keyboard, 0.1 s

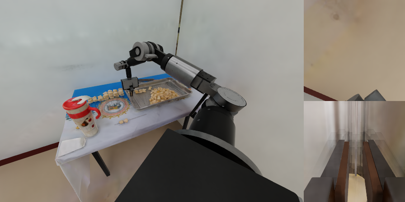R -191 528 827, 0 100 0, -89 0 -45, 8. L -589 252 -302, 3 100 0, 82 -2 -57, 74. Base. Head -55 36. Camera 556, 0 59 81, 100 0 0

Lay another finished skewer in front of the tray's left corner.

R> f1 x1
